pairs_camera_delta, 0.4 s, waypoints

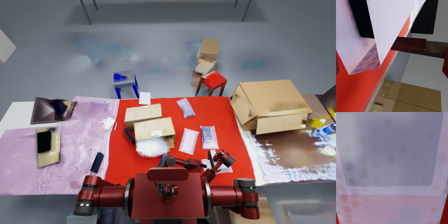R 348 429 1306, -1 55 84, 13 83 -54, 89. L 276 443 1282, 93 29 20, 33 -48 -82, 75. Camera 1381, 0 -55 -83

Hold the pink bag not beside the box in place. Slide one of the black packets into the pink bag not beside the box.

R: position x=+16 y=+11 z=-7 rotation rx=+0.0 ry=-2.2 rz=-3.1 grip=-19 | L: position x=-14 y=-4 z=-10 rotation rx=-0.3 ry=-0.1 rz=-0.1 grip=-1
